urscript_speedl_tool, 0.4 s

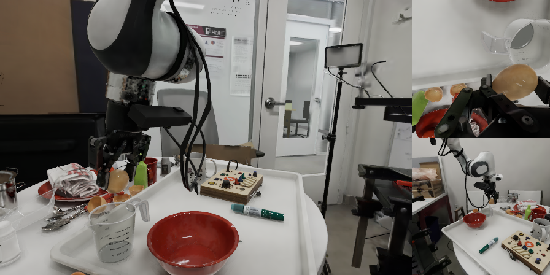R -182 176 448, -20 98 2, -47 -8 -88, 59. Camera 306, 0 18 98, 100 -2 0

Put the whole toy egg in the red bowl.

speedl(in_tool([0.117, 0.000, -0.024, 0.00, 0.05, -0.06]), a=5)
rq_move(197)
